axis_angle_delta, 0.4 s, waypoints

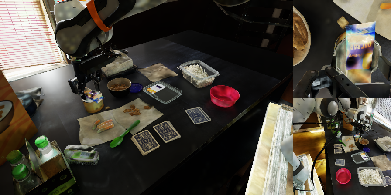R 748 165 74, 0 0 -100, -2 100 0, 71. Camera 209 495 486, 48 -64 -60, -82 -58 -3

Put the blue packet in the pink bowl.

position: 0.0 0.0 0.0; rotation: 0.06 -0.22 0.97 0.2; gripper: 3.0
